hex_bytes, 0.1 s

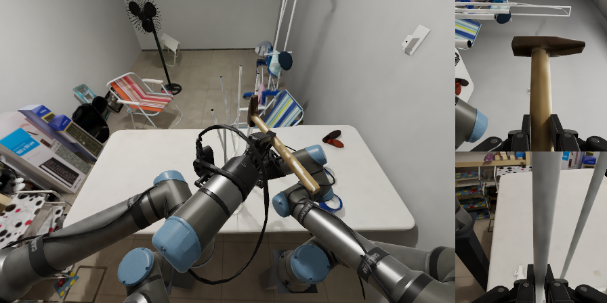R 65 683 405, -81 59 7, 9 0 100, 12. L 99 332 304, 58 7 81, -1 -100 9, 24. Camera 970, -1 78 63, 100 1 0

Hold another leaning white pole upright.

7D780181C8027F9805E07801746803800800800FF8
